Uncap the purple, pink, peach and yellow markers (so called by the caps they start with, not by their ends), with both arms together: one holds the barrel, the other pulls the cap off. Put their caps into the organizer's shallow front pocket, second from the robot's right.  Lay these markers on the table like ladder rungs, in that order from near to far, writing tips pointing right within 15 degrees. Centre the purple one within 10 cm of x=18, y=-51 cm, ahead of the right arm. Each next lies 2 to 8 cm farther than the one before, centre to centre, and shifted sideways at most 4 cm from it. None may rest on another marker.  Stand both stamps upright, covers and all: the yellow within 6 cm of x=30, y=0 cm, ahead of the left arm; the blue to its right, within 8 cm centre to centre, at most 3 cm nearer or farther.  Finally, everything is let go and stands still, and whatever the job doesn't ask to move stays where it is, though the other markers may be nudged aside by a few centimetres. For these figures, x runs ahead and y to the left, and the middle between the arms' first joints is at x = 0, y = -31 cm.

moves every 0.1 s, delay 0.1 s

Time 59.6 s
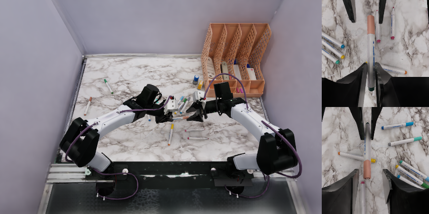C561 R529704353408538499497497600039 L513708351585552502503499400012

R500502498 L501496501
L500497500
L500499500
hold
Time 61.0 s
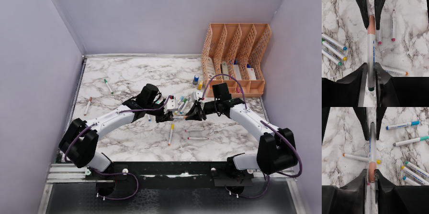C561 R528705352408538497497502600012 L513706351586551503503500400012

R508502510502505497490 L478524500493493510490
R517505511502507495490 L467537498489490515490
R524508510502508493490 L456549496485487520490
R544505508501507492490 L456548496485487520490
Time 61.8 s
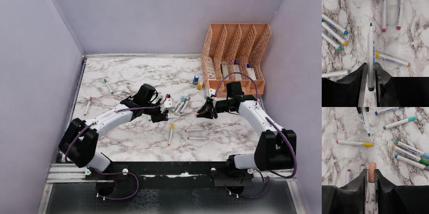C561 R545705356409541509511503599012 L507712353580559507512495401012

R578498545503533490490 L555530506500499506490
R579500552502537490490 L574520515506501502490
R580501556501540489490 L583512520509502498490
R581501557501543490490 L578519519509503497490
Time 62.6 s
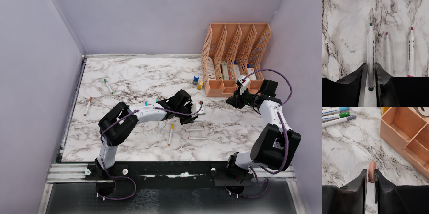C561 R587708380442552562574503567012 L543728356579561502502501400012

R587500552499547493490 L508538501499498503490
R588495559503546492490 L505527500499498503490
R590489566506545491490 L503520498
R569498568507535491490 L502512498500498502514
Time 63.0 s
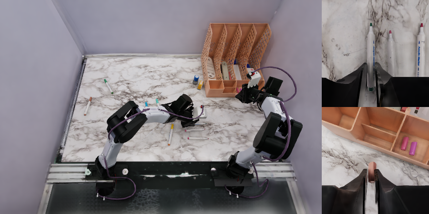C561 R606715392469560574594506534012 L545736357578563502502500400012

R548509565507527492490 L502509499500498501514
R530515552506518493490 L501509499500498502513
R519514543506511494490 L500509498
R515507533507508494490 L498491499498496503500
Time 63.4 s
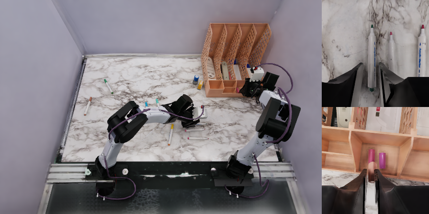C561 R616725405487563576599506513012 L545736357578563503503501400025

R517501527507506493490 L496474501498494504500
R515497520506505493490 L486453506498474503500
R514493516506504494490 L476433509499455501500
R514486515506504493490 L459441493499443500505
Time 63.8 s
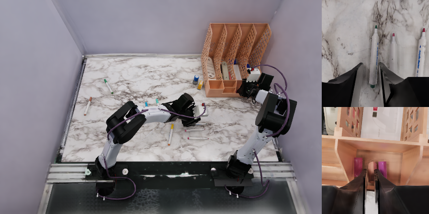C561 R616731409488563577599506511012 L544730358576564511513501401025

R514486513506504494490 L442465476497438501505
R514486513506505494514 L428504464493437504506
R514486513506505494510 L423526463492436506500
R513482511505504494509 L423530466494436506505
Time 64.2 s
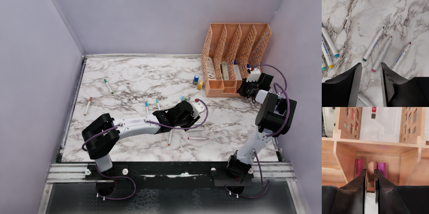C561 R617731410490563577599504510017 L534714349564562545558499419031

R510478507504502496500 L422526467496437504500
R505471498502501498500 L431520468499445503500
R501466489 L436518469502452503500
R501455474499499500500 L447516476503465504500
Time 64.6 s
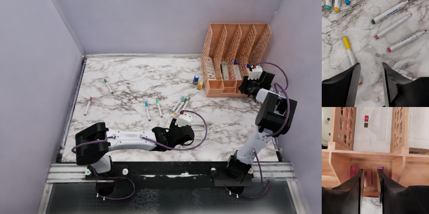C561 R619728412493561579600501507021 L520719335536567565589495456035

R501444465 L456514482504474506500
R503446465501499499500 L465510494505483506500
R506455468502500498500 L471508502505488507500
R503478476 L476506506505492507500
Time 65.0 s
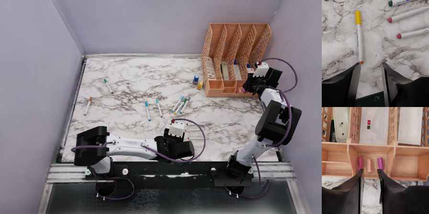C561 R619712406495559581600500506021 L514721327522568570597494475035

R499495482497498501500 L479506506505494507500
R497503485496497502500 L481506506505496508500
R498504487497498501500 L482506506505496508500
R499502489498498501500 L483506505505497508500
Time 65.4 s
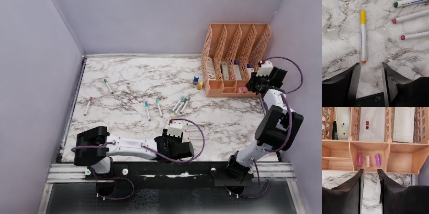C561 R620709403496558581600499506021 L512721328519567572598494479035

R500501490 L487506504504498506500
R499501490 L491506502502500505500
R498500492 L494506500501500503500
R497499495 L498503499
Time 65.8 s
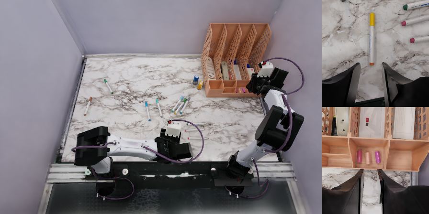C561 R620709401495559580600500506021 L508722329514565575598500482035

R498499498
hold
hold
hold
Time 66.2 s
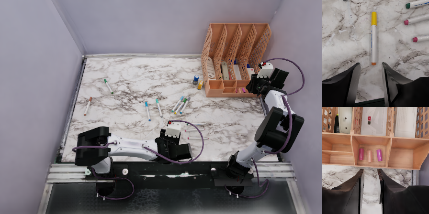C561 R619709400494559580600500508021 L508722329513565575598501481035

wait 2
L505512510
L510523521500501498500
L511534524
L512538523500501496500
L512533513498503496500
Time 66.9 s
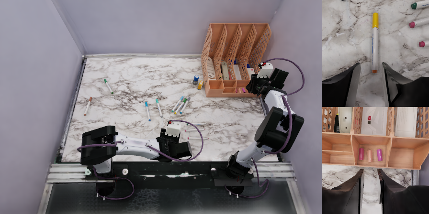C561 R619709400494560580600500508021 L508730333511564576598503483035

L511527504497505497500
L507520502496504499500
L502516502496503501500
R492499496500497500500 L499514502496502502500
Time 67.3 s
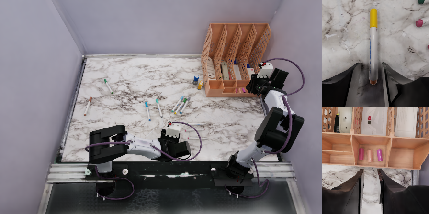C561 R619709400494560580600500508021 L509737335513564576598502481035

R484499491501494500500 L496514501495502503500
R466497482502485500500 L495514500495502503500
R450492476504476500500 L494515499495502504500
R437488471506468501500 L494514498495502504465
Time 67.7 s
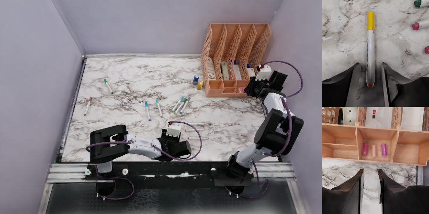C561 R616710396490560579599501512021 L510737335514563576598501481035

R429488468506462502500 L493513498495502504465
R426492465505459503505 L492512498495502505476
R428495463504459504505 L492512497494502505488
R430497461504459504506 L492511497494502505488
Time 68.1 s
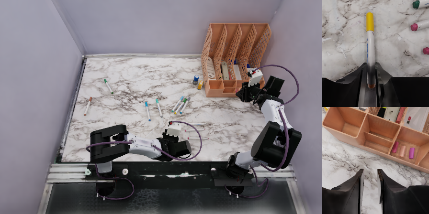C561 R600706388466555576591499541024 L511737336515563576598500481012

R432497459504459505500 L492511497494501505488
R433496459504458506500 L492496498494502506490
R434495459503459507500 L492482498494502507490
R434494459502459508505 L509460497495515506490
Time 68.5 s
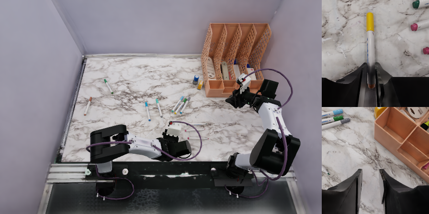C561 R583705378440551562571498570027 L510737336514564576598501481012

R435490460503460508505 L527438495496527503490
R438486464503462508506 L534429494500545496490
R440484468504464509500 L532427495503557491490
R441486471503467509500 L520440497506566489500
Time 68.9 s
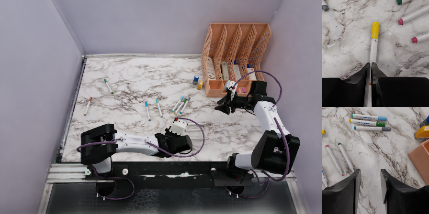C561 R566704368420547538542498591033 L513726334527569568591506458001

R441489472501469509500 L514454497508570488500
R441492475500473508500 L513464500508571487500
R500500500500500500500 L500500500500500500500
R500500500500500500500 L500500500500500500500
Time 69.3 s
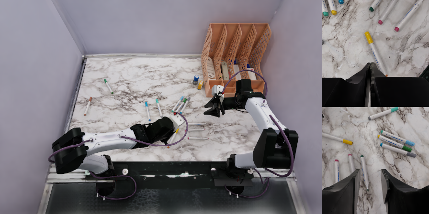C561 R550703361411543514514497599034 L510718338559567545561500420000

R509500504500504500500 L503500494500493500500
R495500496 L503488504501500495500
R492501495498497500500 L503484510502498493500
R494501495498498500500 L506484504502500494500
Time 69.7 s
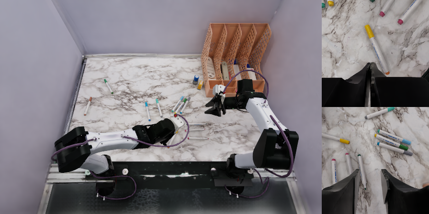C561 R553703363412543519518495598034 L509722335554571545563503422000

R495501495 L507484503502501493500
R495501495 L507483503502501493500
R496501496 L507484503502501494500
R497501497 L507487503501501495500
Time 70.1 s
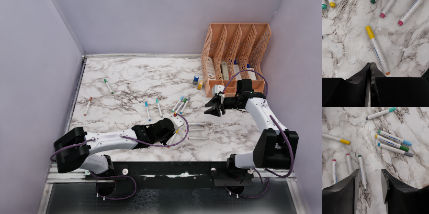C561 R552703362412543518517494598034 L509721336555570546563502422000

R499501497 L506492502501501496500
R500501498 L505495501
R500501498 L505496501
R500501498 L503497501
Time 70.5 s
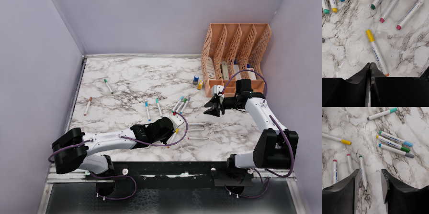C561 R552703362411543517516495599034 L510719336557568547563501422000

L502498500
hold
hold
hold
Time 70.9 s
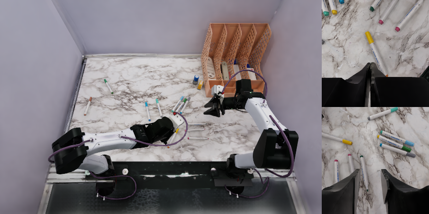C561 R552703362412544517517496599034 L510718336558567547563500422000

hold
L502508495500490500527
L504518490500480499527
L508529487500468496534
L510541486500459495513
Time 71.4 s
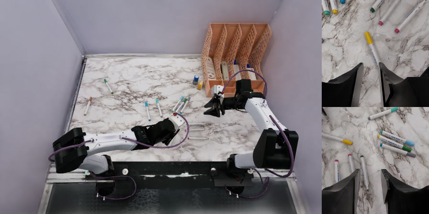C561 R552703361412544517517496599034 L512719335556566551567500426027

L503543495501463495509
L498537504502471495500
L494526510503481496500
L489526508502487499500
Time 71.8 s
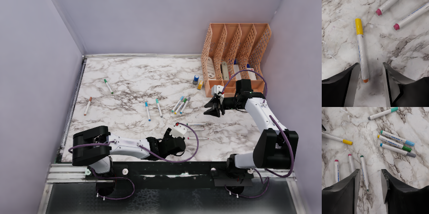C561 R552703361412544517517496599034 L515731330542566562583499444037

L486525505501491502500
L485522502501493504500
L488514502501495503500
L489511502501495503500
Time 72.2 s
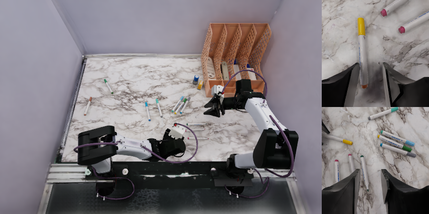C561 R552703361412544517517496599034 L515734331540565565586497449037

L487512503501495503500
L487513502501495504500
L488512501501496504500
L491508501501497503500
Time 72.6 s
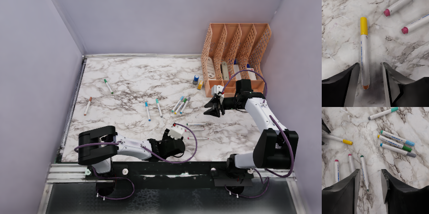C561 R552703361412544517517496599034 L513736331538565566587499452038

L495503501
L497501500
hold
hold
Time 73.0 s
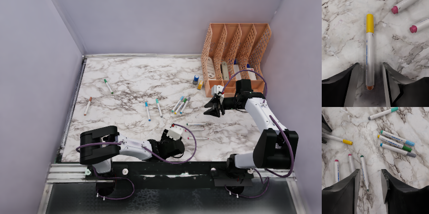C561 R552703361412544517517496599034 L512737332536564568589500453038

hold
hold
L500501499499501501462
L500502499499501501462
L500501499500501501474
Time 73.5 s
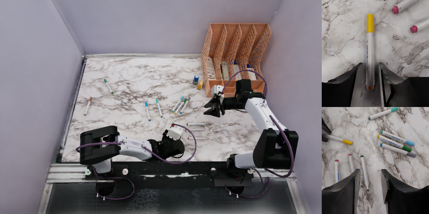C561 R552703361412544517517496599034 L512737332535564568589500454019

L500501499500501501488
L500501499499501501488
L500500499500501501488
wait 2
L501486500499501502490
L501472500499501502490
L515450493499517502490
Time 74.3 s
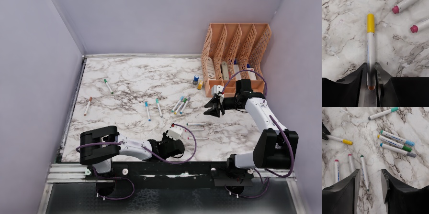C561 R552703361412544517517496599034 L512737332534565568589501454012

L530430487499533500490
R492500495500497501500 L532424491502550493490
R484499489499494502500 L524428497505561489490
R471498485498489504505 L506448509507564489490
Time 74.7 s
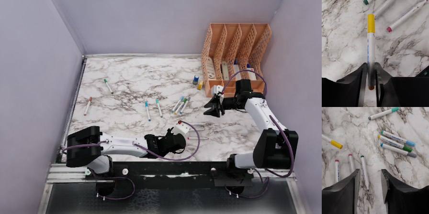C561 R551703361411544515515497599034 L517721329551566555573500432012

R463495485498486506505 L499463513509566488490
R459494488498488507500 L498475521509561488490
R459495492499492507500 L498479527508555487490
R464496496499496506500 L504475534507542487490
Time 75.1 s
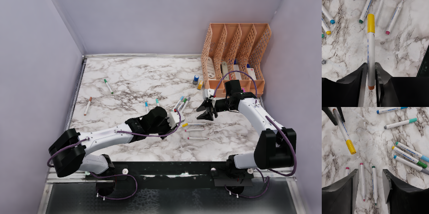C561 R540704355410543502502499600038 L512714340574562526535498406012

R469496498500499506500 L511467540508531487490
R475493499501500505500 L517464525508523487490
R479493498502499504500 L515469509507517489490
R486493501502500503500 L511478497504512491490
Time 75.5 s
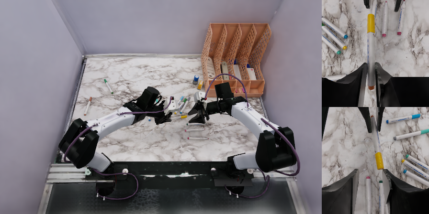C561 R531706351408540496497503600038 L511711352582557510513499401012

R493494504502500502500 L508483497503509493490
R498495505502501501500 L508482499502507493490
R499495505503501501500 L508483500503506494490
R499495505503501501500 L507484501502504494490
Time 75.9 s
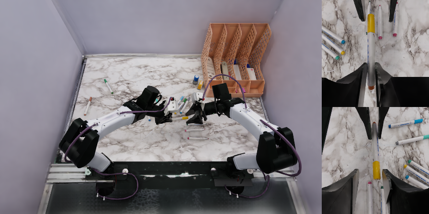C561 R529706351408539495496503600038 L512709351583555505506499400012

R499495505503501501500 L505487503502502496490
R500496505 L503492503501501497490
R500496503 L502495503
R500497503 L501497503
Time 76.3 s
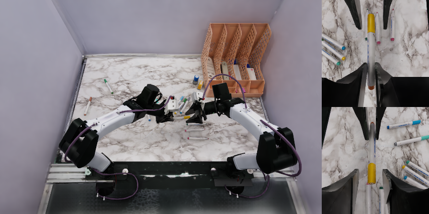C561 R528705351408538496496502600038 L513706351586552502503500400012

R500498502 L500499502
L500499502
hold
hold
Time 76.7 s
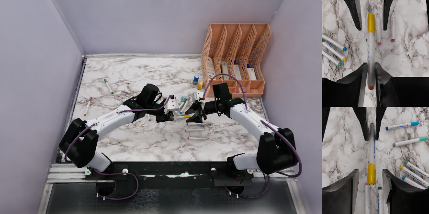C561 R528704352407538497497501600038 L514706351586551502503500400012

hold
hold
hold
R501499500500502500477
R502499500500503500477
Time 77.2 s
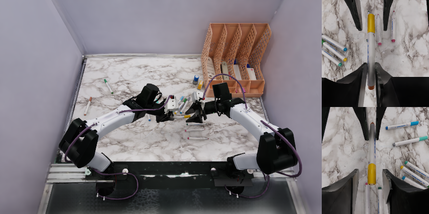C561 R528704352408538497497501600033 L514706351586551503503501400012

R502499500500503500467
R502500499499502500483 L500500500
R501502500499501500489 L500500499
R501502499499500500489 L499499499
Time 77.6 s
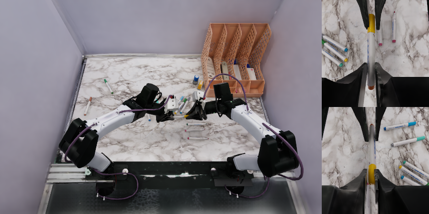C561 R528703352407538499499500600012 L514705352586550503503501400012

R505504502499502498489 L489512499496496506490
R509505505499505497490 L478525499492493511490
R518508506498506495490 L467537498488490515490
R526511506498508493490 L455549496485487520490
R545509503497507493490 L457548495485487519490
R563507499496507492490 L457548495485487520490
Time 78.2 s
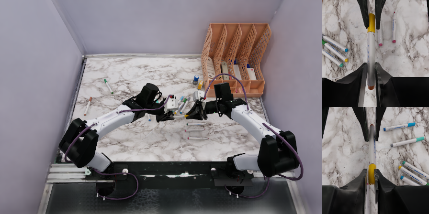C561 R529703352407537499498499600012 L514705352587550503503501400012

R584505513496518490490 L469551500486488520490
R582499519498522492490 L494542502490493515490
R574500528498526494490 L530532510496499509490
R573503538497531494490 L554523519501501505490
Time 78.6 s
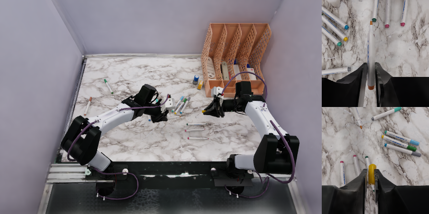C561 R554703359413544520522499598012 L507716355578562506514493401012

R572505545497535495490 L572512530507502501490
R572506550497538495490 L580507534510503498490
R573505552497541496490 L576515532510503497490
R573505551497543496490 L571525527508503497490
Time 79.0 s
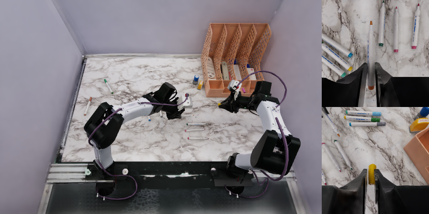C561 R575704371427549548554499584012 L528721363577564505508498400012

R573507549496544497490 L549537516504501499490
R574509547496545498490 L532542507
R575510547496545498490 L516539500500499501490
R576509548497544498490 L510533497499499501490
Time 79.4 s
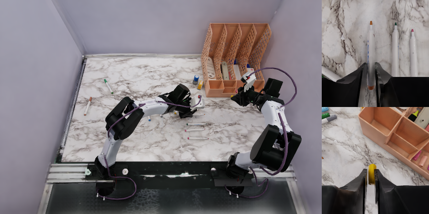C561 R594707383453554570583499556012 L542732368577563505505502400012

R577505555500542498490 L507522496
R578500562503541496490 L506514495
R557510563504532497490 L504508494499499501514
R536522560503523497490 L503506494499499501514
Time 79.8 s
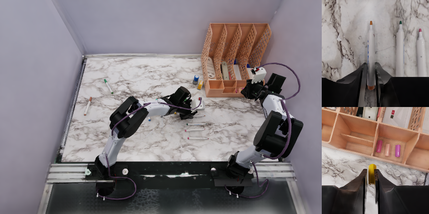C561 R613712397482559579598500522012 L543737369578563505505502400012

R517529547503514498490 L503506494499499502513
R506529538502507498490 L503505494
R504523527503504498490 L501487492498499503500
R506518521503503498490 L499468489497500504500
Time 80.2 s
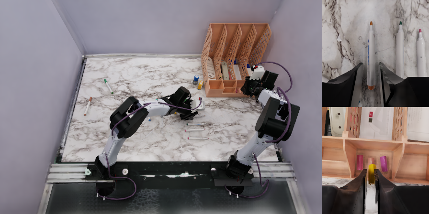C561 R618724407493562578600501508012 L544737369578563505505502400025

R506508517503502498490 L488449487498500503500
R504502514503501498490 L478432484
R503497512504500498490 L471436484501500499500
R503495512504500498490 L469451486
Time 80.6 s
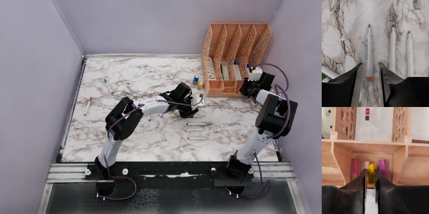C561 R618728409494563578600501506012 L542724367577564505505501400025

R503495511504500498514 L474481487
R503496510503500498510 L478508488495500505500
R502497509503500498509 L484519487494501506500
R502498507 L489517487495501505500
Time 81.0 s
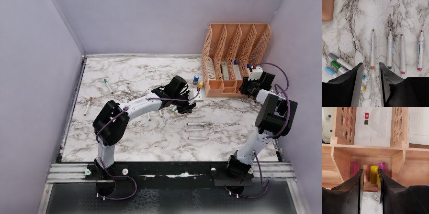C561 R619727411495561579600500506022 L537712366579561508506505400025

R501500503 L491514489496501504500
L491513489497501503500
R501495498 L492510490497501503500
R500489496 L496504493
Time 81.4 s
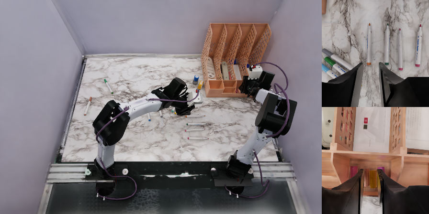C561 R619727412495559580600499506021 L535716365577564506506502400025

R500480490498500500500 L500495498
R499471484 L502493500
R498458471497499501500 L502493500
R499448461 L502493500
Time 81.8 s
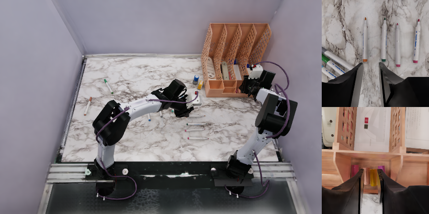C561 R619724411495561579600500506021 L534717363576565504506500400025

R500449462500499500500 L502495501
R504459465500500500500 L501498501
R502481473
R499499479495498502500
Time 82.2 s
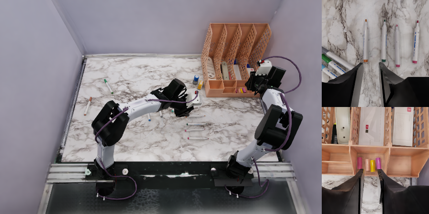C561 R620707405498557582600497505021 L534716363576564505505501400025

R497506484495497502500
R497504486496497502500
R498502488497498501500
R499502488498498501500
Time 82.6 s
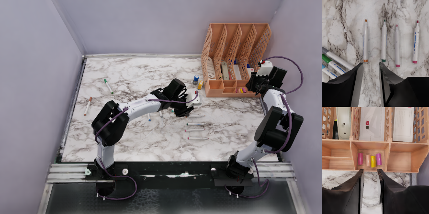C561 R619708403497559581600498505021 L534716363576564505505501400025

R499501490
R499500492
R497501494
R497504496
